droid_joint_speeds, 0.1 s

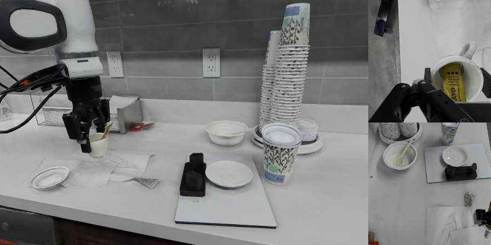R joints -20 -15 9 -149 2 135 54, 410 -86 121, 0 -1 -100, 91 41 -1, 63. Camera 138 -580 353, 74 58 -34, 60 -80 -4

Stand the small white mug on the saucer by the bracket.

[-0.07, 0.19, -0.07, 0.19, -0.07, 0.02, -0.10, 0.75]
